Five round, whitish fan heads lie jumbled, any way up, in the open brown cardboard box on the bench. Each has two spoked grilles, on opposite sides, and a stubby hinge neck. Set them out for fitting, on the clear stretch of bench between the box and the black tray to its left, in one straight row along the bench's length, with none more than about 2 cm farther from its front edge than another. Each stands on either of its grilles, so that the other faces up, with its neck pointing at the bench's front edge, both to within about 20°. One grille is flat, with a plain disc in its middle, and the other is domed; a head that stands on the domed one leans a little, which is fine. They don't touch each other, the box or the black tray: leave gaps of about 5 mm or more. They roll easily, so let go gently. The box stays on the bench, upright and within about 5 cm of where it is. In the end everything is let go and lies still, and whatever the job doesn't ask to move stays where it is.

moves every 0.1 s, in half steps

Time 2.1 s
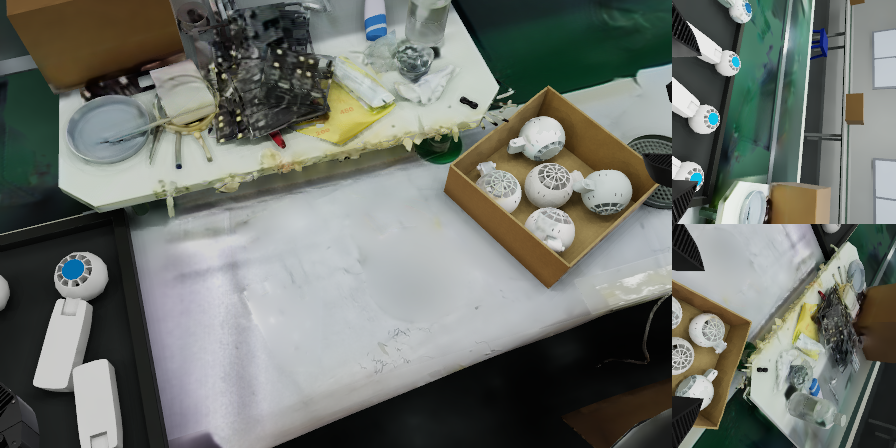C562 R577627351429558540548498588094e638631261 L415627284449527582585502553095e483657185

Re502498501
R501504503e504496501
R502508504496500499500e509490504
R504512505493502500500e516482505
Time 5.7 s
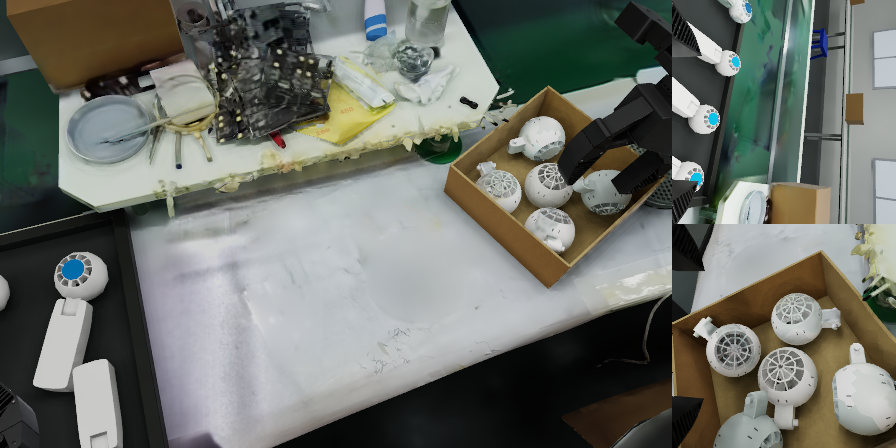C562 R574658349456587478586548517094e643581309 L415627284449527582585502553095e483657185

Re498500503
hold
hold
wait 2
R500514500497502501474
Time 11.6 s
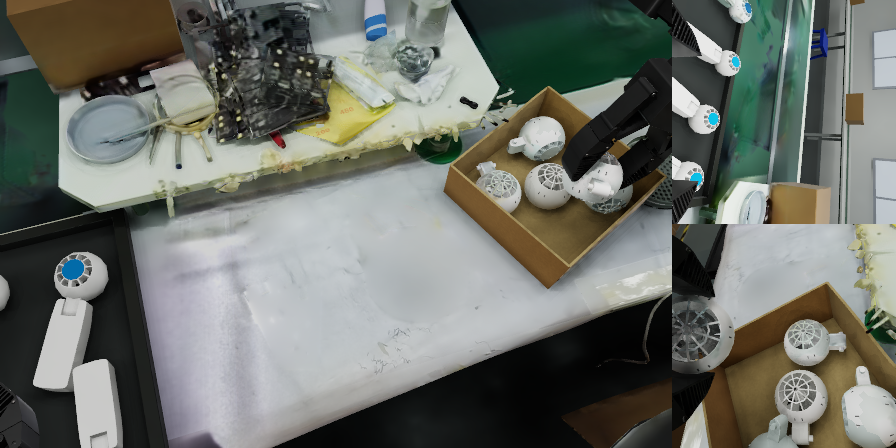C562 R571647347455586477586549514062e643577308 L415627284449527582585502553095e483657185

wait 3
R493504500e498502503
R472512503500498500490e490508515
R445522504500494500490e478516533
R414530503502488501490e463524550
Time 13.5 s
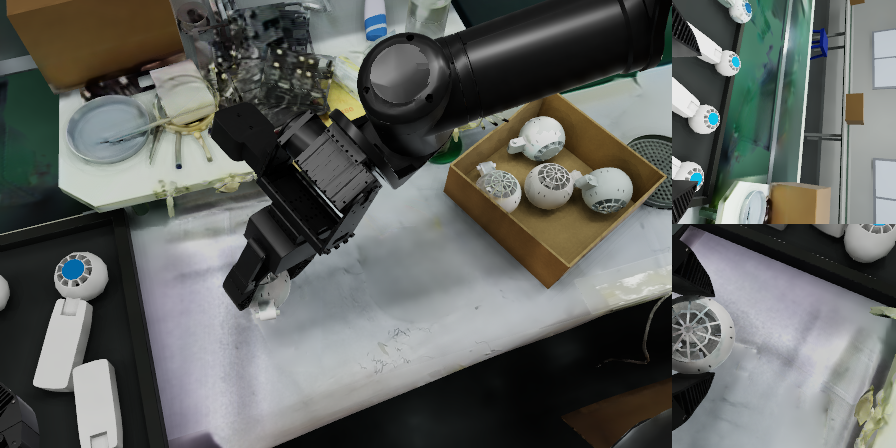C562 R475667321465593491568532566062e575582341 L415627284449527582585502553095e483657185

R415498432526478505490e397468485
R431498441523480505490e412470481
R446496455521486504490e429474480
R461496465517490504490e449478483
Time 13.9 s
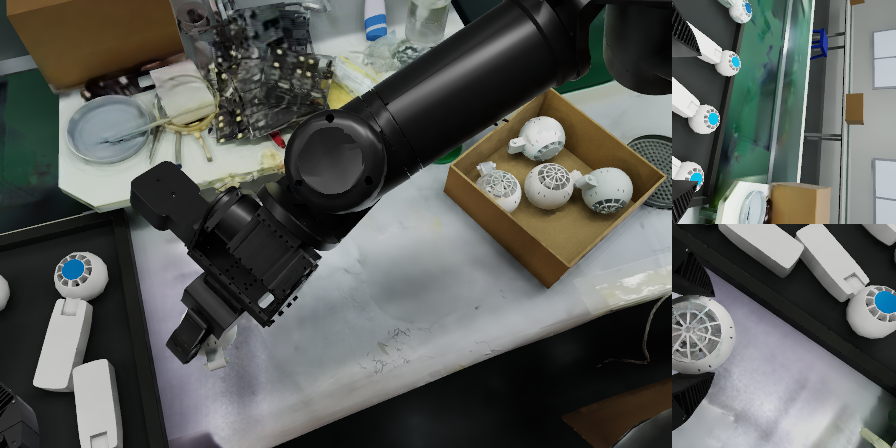C562 R462667309463593500558523578062e558577337 L415627284449527582585502553095e483657185

R477496480509492504490e471486490
R492496495e489492495
R498496503
R498496503
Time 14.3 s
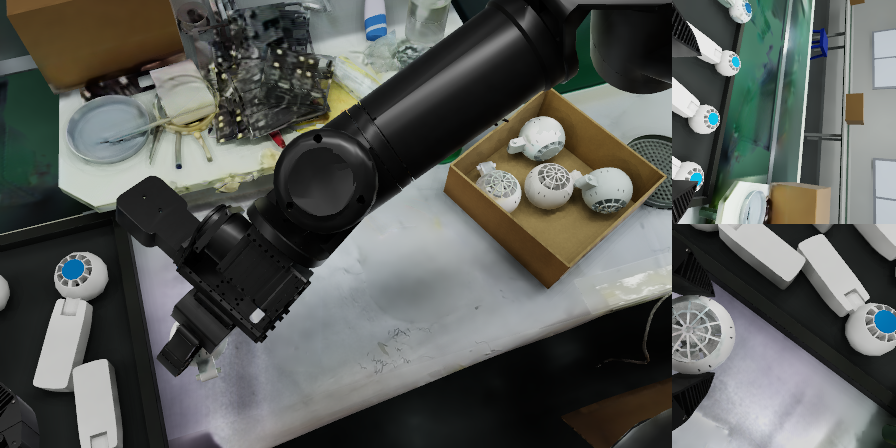C562 R461667307462593501556522580062e556576336 L415627284449527582585502553095e483657185

R496496502
R496496502
R496496502
R498496503
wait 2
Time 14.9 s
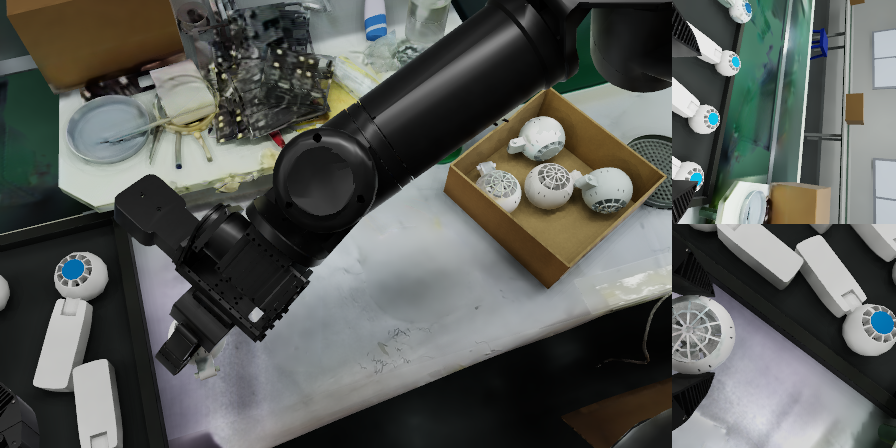C562 R460667308462592502556522580062e555575336 L415627284449527582585502553095e483657185

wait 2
R500512500
R500524500502502501490
R501532498
R506538494502500501490
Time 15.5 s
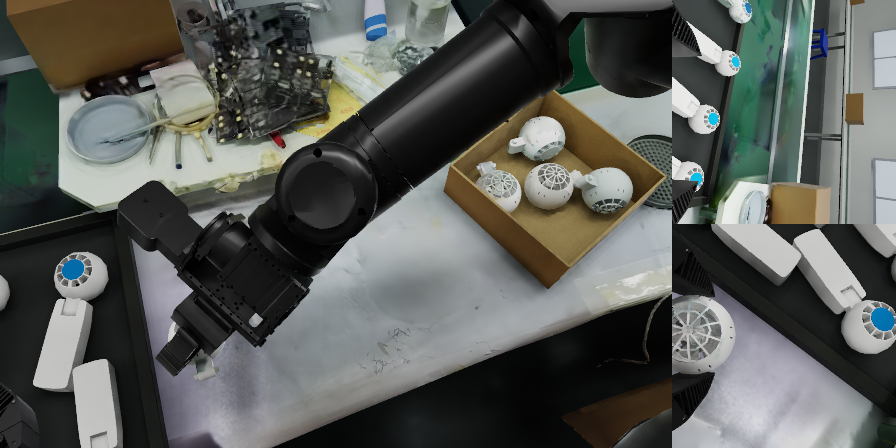C562 R459670309460592504556521580062e555577336 L415627284449527582585502553095e483657185

R505538496
R507538493
R506538494500500500490
R504526498
